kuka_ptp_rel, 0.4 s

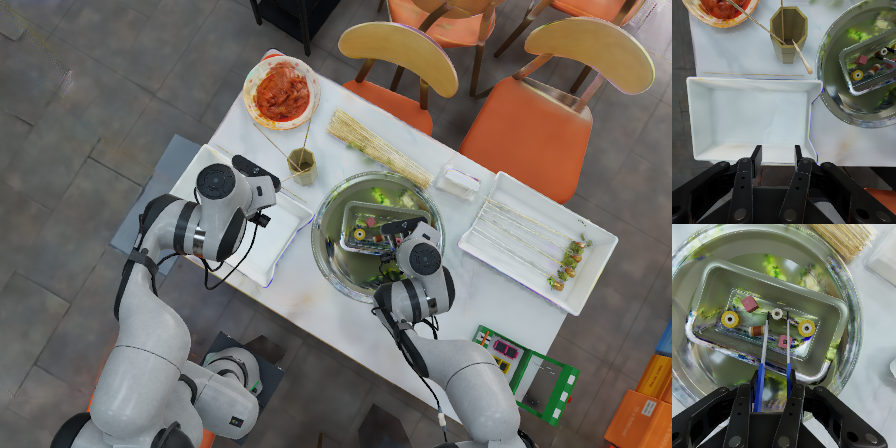R joints 1 30 31 -116 -24 146 4, 539 48 77, 9 8 -99, 67 -74 0, 40. L joints 6 -21 14 -140 6 119 15, 400 432 278, -1 1 -100, 0 -100 -1, 45. Camera 352 144 1475, 12 8 -99, 52 -85 0

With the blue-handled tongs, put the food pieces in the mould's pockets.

R: PTP_REL {A1 0.68, A2 -0.22, A3 -0.73, A4 -0.07, A5 0.73, A6 0.17, A7 -0.51}
R: GRIP(39.6)
L: PTP_REL {A1 -0.03, A2 0.00, A3 0.00, A4 0.00, A5 0.00, A6 -0.01, A7 -0.11}
